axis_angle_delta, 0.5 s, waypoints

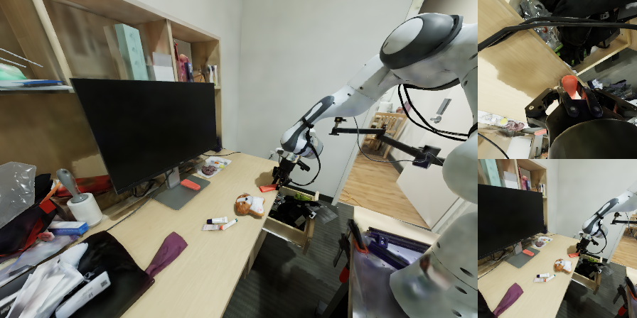R 480 -312 14, 21 28 -94, -81 59 0, 37. Camera 268 378 520, 49 -74 -45, -82 -57 4

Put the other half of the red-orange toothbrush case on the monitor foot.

position: -0.3 0.2 4.5; rotation: -0.46 0.54 0.70 0.7; gripper: 0.0
